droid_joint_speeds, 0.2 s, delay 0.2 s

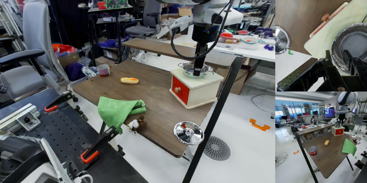R joints -9 53 -4 -74 4 128 51, 731 -148 146, 0 0 -100, 90 43 0, 28. Camera 256 -353 408, 53 61 -59, 73 -68 -6

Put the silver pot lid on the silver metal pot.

[-0.03, -0.32, -0.02, -0.36, -0.02, 0.05, -0.06, 0.61]
